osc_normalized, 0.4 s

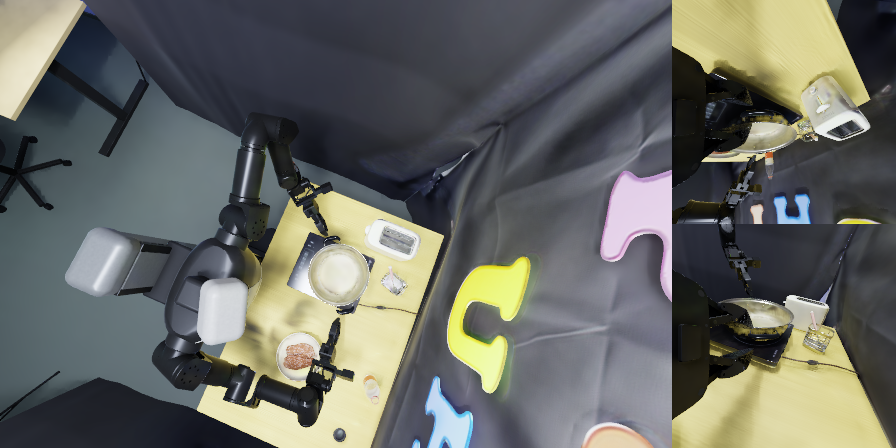R 436 -11 145, 0 85 -53, 30 -50 -81, 38. L 234 337 153, 69 -45 -56, 28 -55 79, 35. Camera 337 202 1446, -6 14 -99, 93 38 0

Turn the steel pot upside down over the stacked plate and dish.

[-0.035, 0.001, -0.014, -0.005, 0.036, 0.011, 0.19, -0.016, -0.014, -0.051, -0.052, -0.024, 0.059, 0.23]
